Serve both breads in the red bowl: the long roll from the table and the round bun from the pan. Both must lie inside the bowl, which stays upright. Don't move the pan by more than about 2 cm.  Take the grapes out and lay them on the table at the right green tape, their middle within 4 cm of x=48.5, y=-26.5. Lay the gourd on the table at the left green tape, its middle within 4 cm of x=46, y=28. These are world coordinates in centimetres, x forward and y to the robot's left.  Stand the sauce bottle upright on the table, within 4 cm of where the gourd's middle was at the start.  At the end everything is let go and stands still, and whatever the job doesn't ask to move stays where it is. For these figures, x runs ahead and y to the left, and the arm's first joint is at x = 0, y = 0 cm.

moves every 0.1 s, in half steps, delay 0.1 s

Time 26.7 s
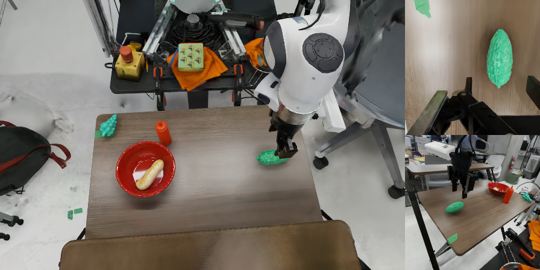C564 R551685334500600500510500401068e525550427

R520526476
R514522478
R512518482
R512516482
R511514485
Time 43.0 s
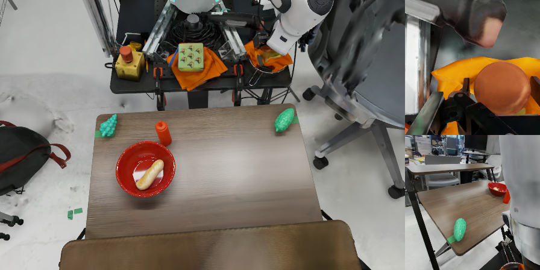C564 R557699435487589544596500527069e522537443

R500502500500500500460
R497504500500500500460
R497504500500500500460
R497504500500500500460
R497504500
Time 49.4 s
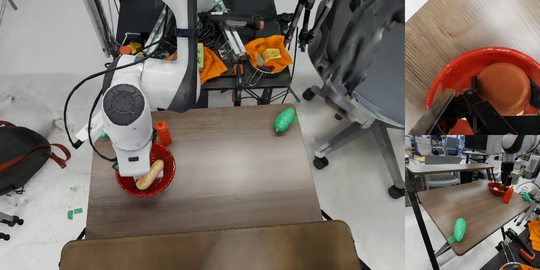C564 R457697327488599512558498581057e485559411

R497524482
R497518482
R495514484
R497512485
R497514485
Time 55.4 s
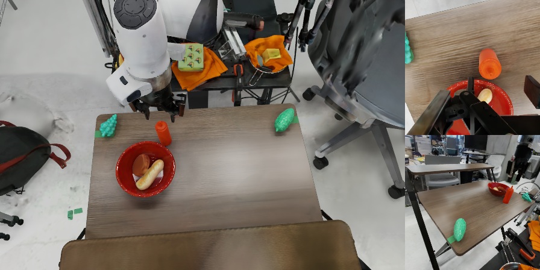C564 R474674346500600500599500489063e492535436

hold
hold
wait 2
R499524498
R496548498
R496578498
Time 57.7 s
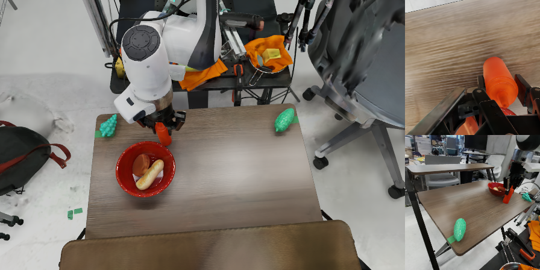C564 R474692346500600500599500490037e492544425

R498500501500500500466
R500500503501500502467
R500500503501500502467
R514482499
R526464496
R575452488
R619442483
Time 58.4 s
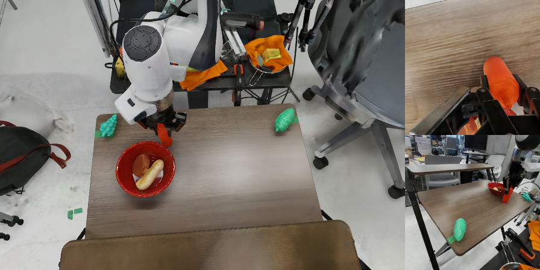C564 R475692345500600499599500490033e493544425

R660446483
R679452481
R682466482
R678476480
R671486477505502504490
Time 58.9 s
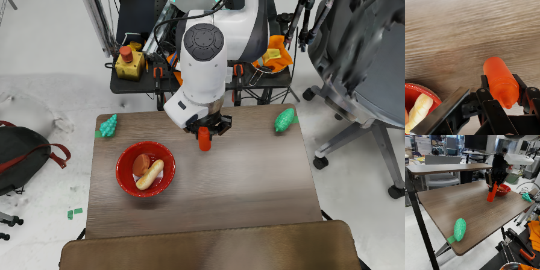C564 R506685339502600499600498491033e502543427

R666496474504504505490
R658510469504504505490
R654520467505502506490
R628532469505502506490
R605538471505502506490
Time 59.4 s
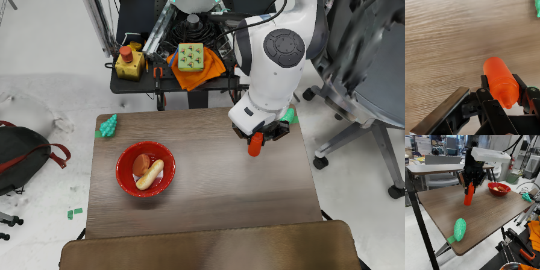C564 R537684335503600499599497490033e512546425

R565538478503502508490
R537536483503502508490
R515528489503502508490
R505520494503502508490
R500508497503502508490
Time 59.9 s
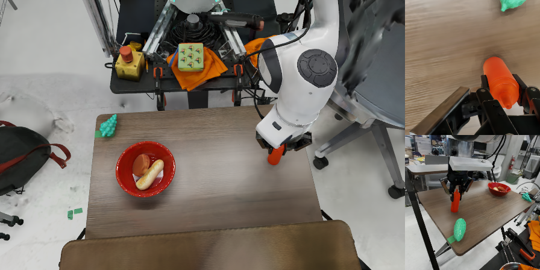C564 R552692331503600499599497490033e519554419

R500500500502502506490
R498502504503502508490
R496502505503502508490
R496502505503502508490
R496502505503500508490
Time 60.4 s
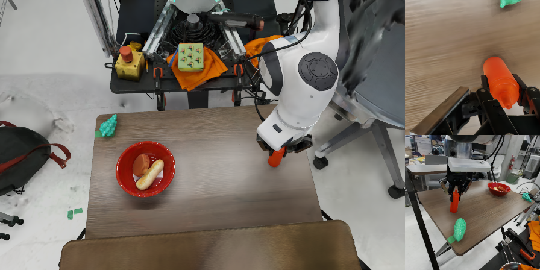C564 R553692330503600499599497490033e520555419

R496502505502500506490
R496502505
R496502505
R495502504
R495502504
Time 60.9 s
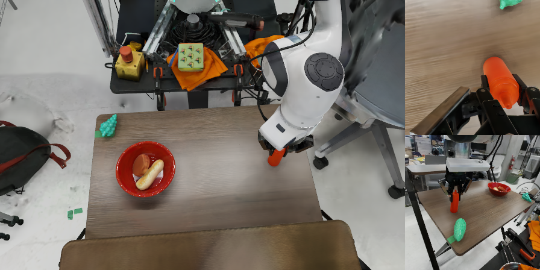C564 R553692331500600500599500489033e520555419

R495502504
R497502502
R497502502
R497502502
R497502502
R497502502
R497502502500500500537
R497500502500500500537
R497500502500500500537
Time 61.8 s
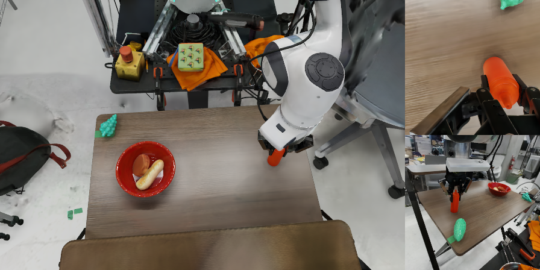C564 R552693331500600500599500489038e520555419

R502496499499500498528
R505470496499500498519
R506446495499500498510
R508408497
R504374499
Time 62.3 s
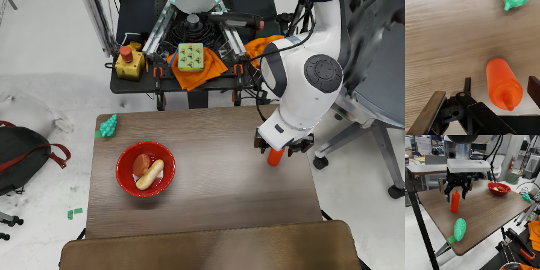C564 R552692331499600501599501489070e520555419

R504366502
R502372503
R500402507
R501430509
R500460510
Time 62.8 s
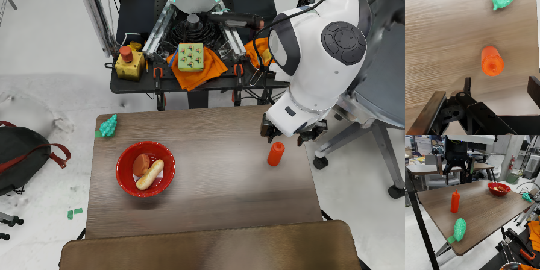C564 R552673330500600501599500489070e517547426

R500478510
R500486507
R500488507
R500488507
R500488507
R500488507
R499490506
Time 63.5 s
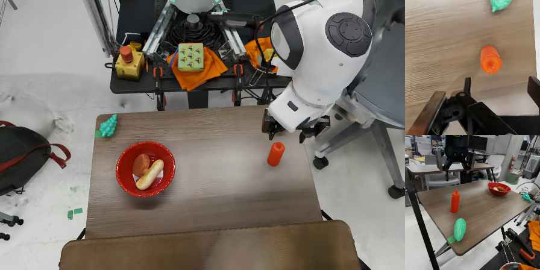C564 R552670330500600501599501489070e516546427

R498494504
hold
hold
hold
R500502497
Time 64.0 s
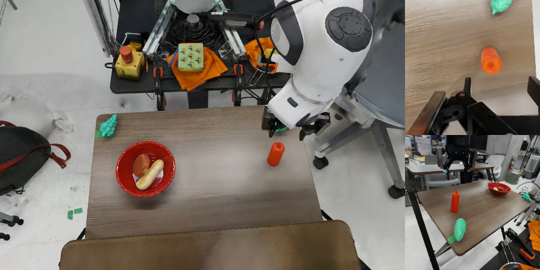C564 R552668331500600501599500489070e516545428

R502502496
R502502496
R502502496
R502502496
R502502496
R502502496
R502502496
R502502496
R502502496
R502502496
R502502496
R502502496
R502502496
R502502496
R502502496
R500502497
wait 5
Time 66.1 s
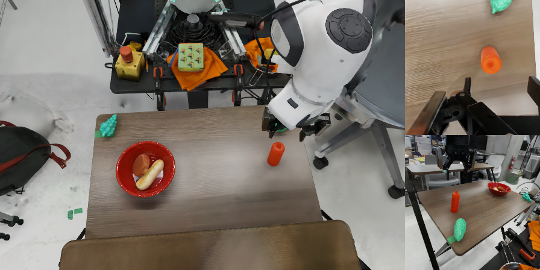C564 R552669331500600501599501489070e516545428

hold
hold
hold
hold
hold
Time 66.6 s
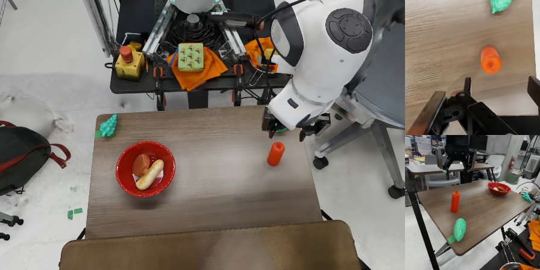C564 R552669331500600501599501489070e516545428

done
